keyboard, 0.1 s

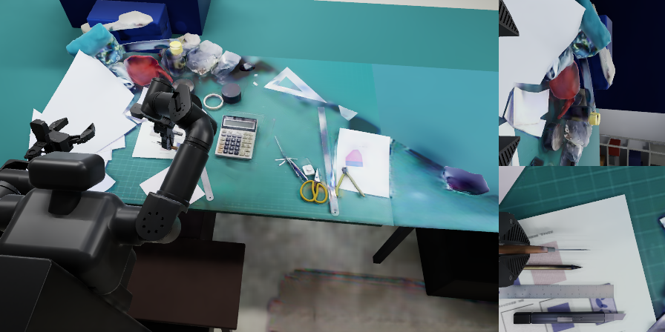R -336 1215 891, -9 100 3, 32 0 95, 10. L -636 1057 895, 25 28 93, 97 -3 -26, 108. Camera 1257, 0 84 55, 100 0 0

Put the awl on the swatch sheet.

R> a6 s1 x10
